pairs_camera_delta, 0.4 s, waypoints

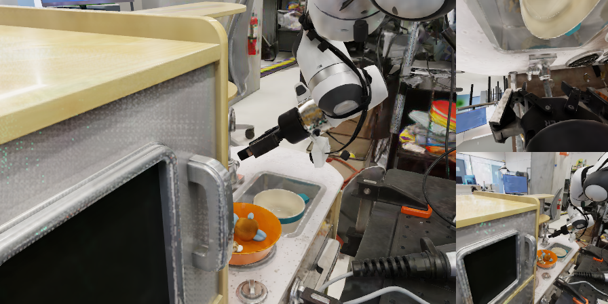R 41 1 958, -79 44 42, -34 26 -91, 88. Camera 563, 0 -91 -42

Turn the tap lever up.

position x=-21 y=+3 z=+15 rotation rx=+2.1 ry=-0.7 rz=+1.2
